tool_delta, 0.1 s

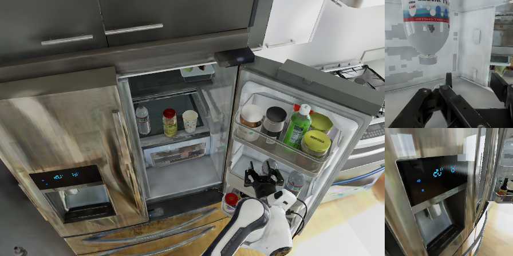R 253 912 669, -2 7 100, -100 2 -2, 56. Camera 1235, 0 73 69, 100 0 0

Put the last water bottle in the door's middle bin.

R507548515491505500499
